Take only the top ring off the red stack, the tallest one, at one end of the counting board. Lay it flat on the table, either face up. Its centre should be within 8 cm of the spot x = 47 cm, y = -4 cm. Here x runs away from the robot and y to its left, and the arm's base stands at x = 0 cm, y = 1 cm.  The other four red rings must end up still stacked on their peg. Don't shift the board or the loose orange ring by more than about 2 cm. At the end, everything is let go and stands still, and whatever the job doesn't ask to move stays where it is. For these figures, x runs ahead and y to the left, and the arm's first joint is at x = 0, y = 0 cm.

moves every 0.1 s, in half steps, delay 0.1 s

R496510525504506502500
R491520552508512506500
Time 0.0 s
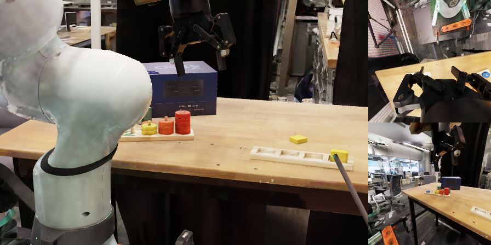C518 R511557492517597482415524547083e446469400

R486530579510516507491
R484536595510518507491
R485536603510516507493
R488538606510516507500
R488538606509516509500
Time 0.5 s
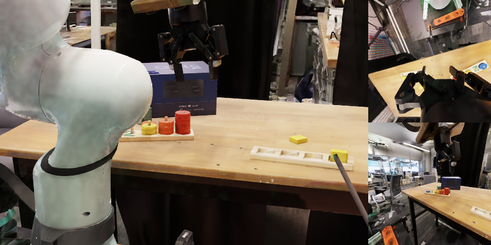C518 R509563505512598487419517555074e451466408

R489538604509516509500
R486538605509516509491
R486540605510516507491
R486542605508516506494
R487544604508518506500
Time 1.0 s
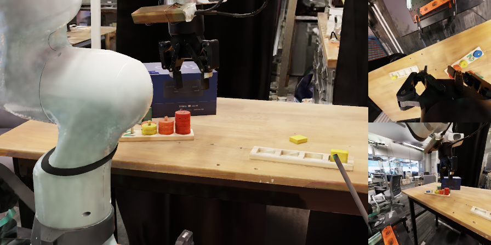C518 R506571522507599492423511563065e458463422

R485546603509518509500
R487544599509516509500
R490534576507512508500
R493530566506510505500
R492524559506510505500
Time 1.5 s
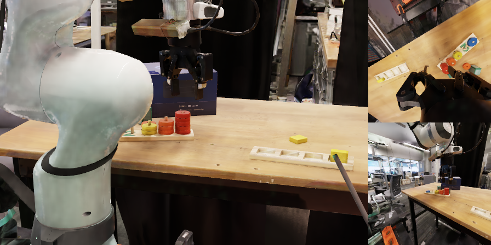C518 R504579535503600496428505569065e464464435

R492522554507510504500
R490518549504508505500
R491516543504508505500
R491512538504506505500
R493510535505506503500
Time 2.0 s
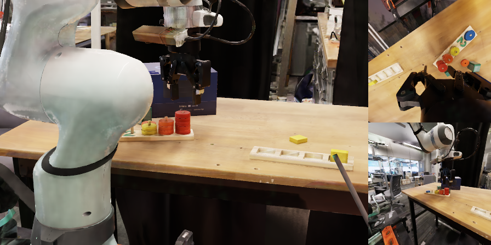C518 R504583541501600498430503572065e467465441

R494510533504506502500
R492510532504506502500
R493508530504506502500
R493506526504504502500
R496502521
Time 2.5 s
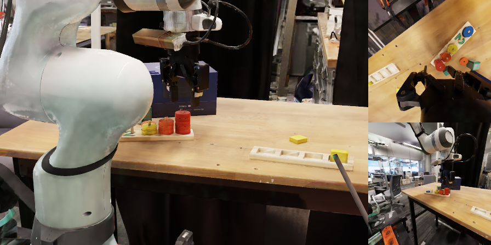C518 R503585545501600499432502573065e468465444

R496500516
R497498514
R497496514
R495498513
R496498512
R496500507
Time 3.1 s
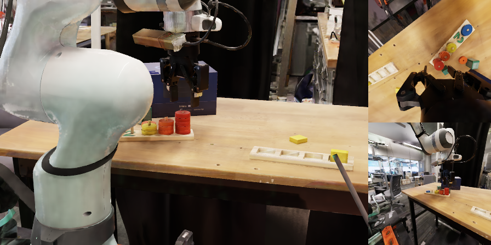C518 R503585546501600500432501574065e468466445

R498500504
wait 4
R500510504
R499518506
R498524508
R498524508
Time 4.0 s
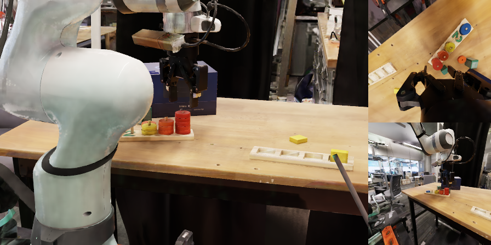C518 R502586547500600500433500574065e469466446

R498522508
R500520504
R501518503
R502518501
R502512501
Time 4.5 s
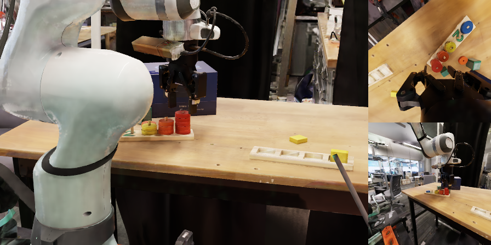C518 R502590548499600500433499574065e470467449

R503508499
R503504499
hold
hold
hold
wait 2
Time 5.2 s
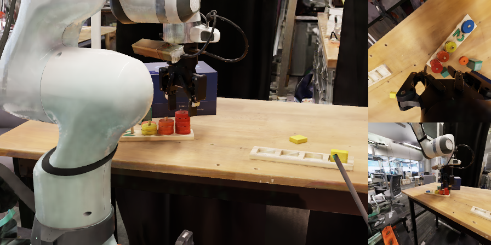C518 R502591549500600500433500574065e470467449

hold
hold
hold
R501500498500500500460
R501500498500500500460
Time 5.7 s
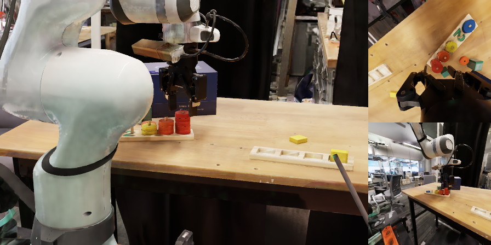C518 R502591549500600500433500574062e470467449

R501500498500500500460
R501500498500500500460
R501500498500500500460
R501500498500500500465
R501500498500500500465
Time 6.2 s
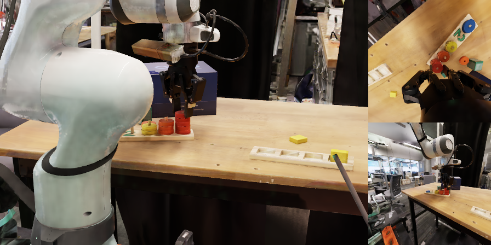C518 R502591549500600500433500574036e470467449

R499500497500500500465
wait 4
R499498497
R499494497
R500490496
R500486496
R500480496
R498472495
R498456495
R498440495
R497448492
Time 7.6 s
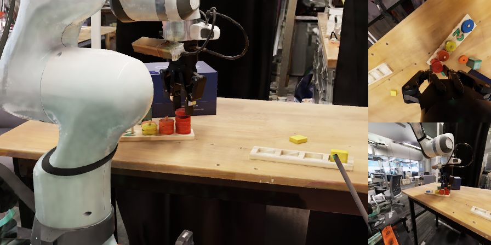C518 R503588549501600501433500574036e470467448

R495458493
R495474493
R495484493
R495488493
R495488493
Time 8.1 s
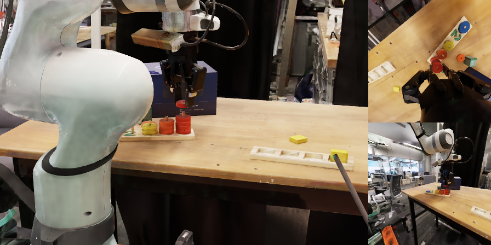C518 R503585548502600501433500574036e468466446

R496488495
R496488500
R496492500
R497498501
hold
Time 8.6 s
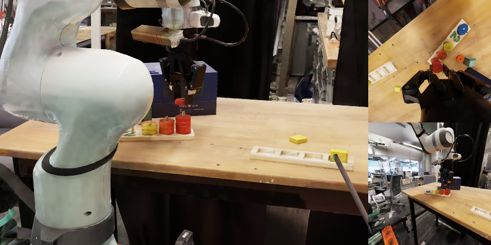C518 R502583548501600500433501574036e468466445

hold
hold
R511498479
R523494456
R535500433
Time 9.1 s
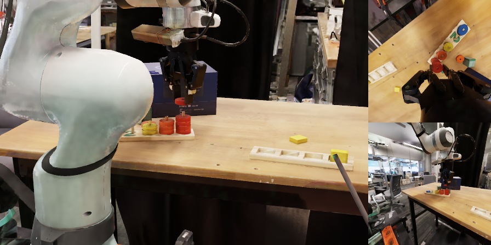C518 R503583547500600500433500574036e468465444

R543506412
R542512411
R537532416
R532550426
R527558440
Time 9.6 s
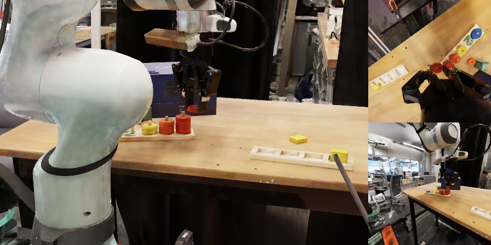C518 R510586533499600498433501574036e467464439

R520566456506500497490
R515564472506500497490
R513560484506500497490
R511556492
R513550498
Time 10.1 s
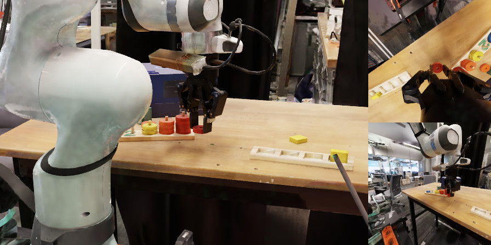C518 R512595527499600498433500574036e468464439

R513544498
R513534500
R512530502
R512530502
R511530501
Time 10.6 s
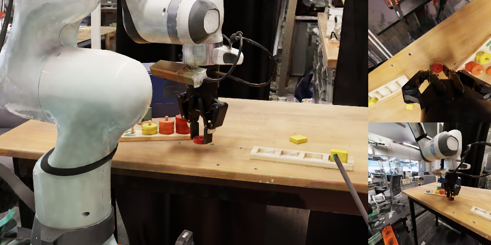C518 R512600526499600499433500574036e470465442

R511532501
R511528501
R511522501
R511516501
R511512501
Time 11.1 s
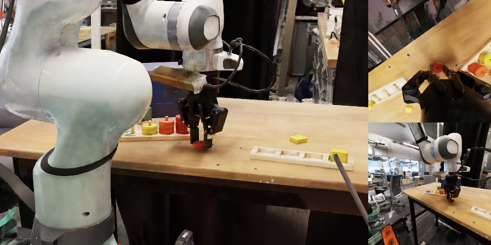C518 R512603526498600499433500574036e471466443

R511510501
R509510500
R504508500
R502504501
hold
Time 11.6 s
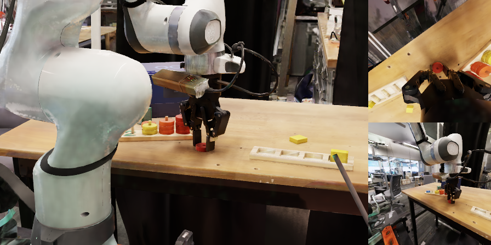C518 R514604526500600501433499574036e472466444

R499500502498500499521
R499500502498500499521
R499500502498502499521
R499500502500502500514
R500498500500502500505
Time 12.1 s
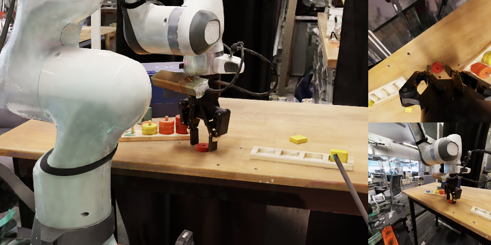C518 R514604526500600500432500573056e472466444

hold
hold
hold
hold
hold
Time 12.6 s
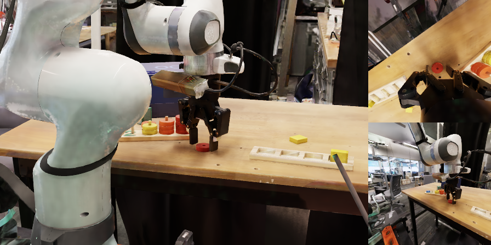C518 R514604526500600500433500574057e471465443

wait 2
R499470502
R499442502
R500396500499500502524
R496360495499500502524
R492382494499500502521
R489420490499500502512
R486464488
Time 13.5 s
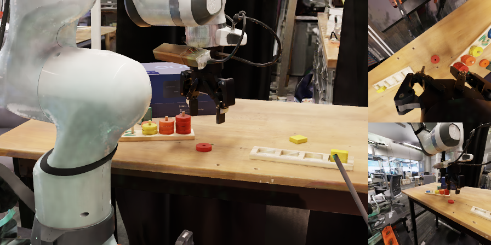C518 R516586528502600501433501574081e467464436

R485492490497500505500
R487502491497500505500
R486502493497500505500
R488502494
R490500497
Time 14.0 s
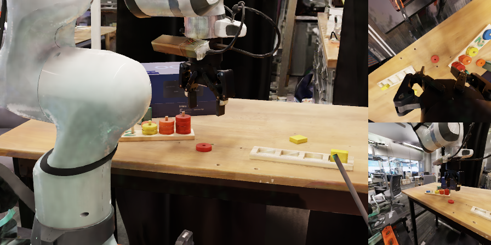C518 R515586527501600500433501574081e465463433

R494500499
R496498500
hold
hold
hold
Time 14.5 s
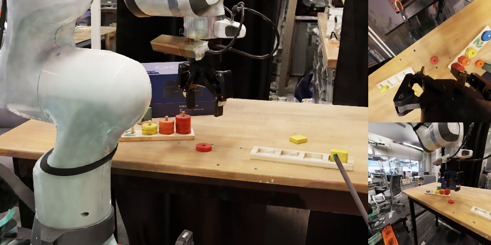C518 R514586527500600500433500574081e465463433

hold
hold
hold
hold
hold
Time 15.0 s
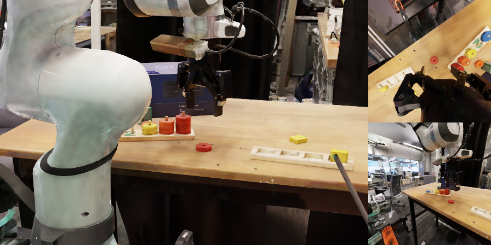C518 R514586527500600500433500574081e465463433

hold
hold
hold
hold
hold
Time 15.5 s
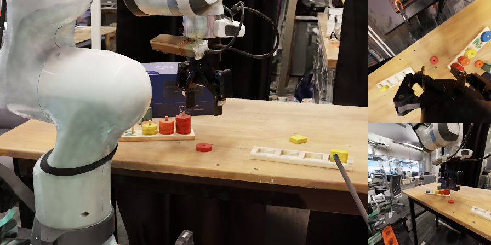C518 R514585527500600500433500574081e465463433

done
